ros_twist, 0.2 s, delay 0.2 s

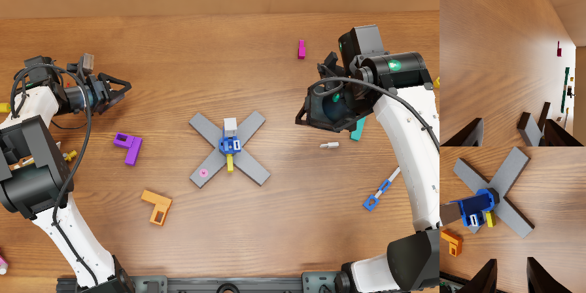R 319 -144 227, 12 40 -91, -8 -91 -41, 24. L 470 265 86, 42 -77 -48, 4 -51 86, 48. Camera 21 36 913, 34 -1 -94, -2 -100 0

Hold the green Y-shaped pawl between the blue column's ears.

right_twist: {linear: {x: 0.000, y: 0.000, z: 0.000}, angular: {x: 0.00, y: 0.00, z: 0.00}}
right_gripper: {position: 0.024}
left_twist: {linear: {x: -0.006, y: 0.120, z: -0.020}, angular: {x: -0.12, y: 0.50, z: 0.47}}
left_gripper: {position: 0.048}
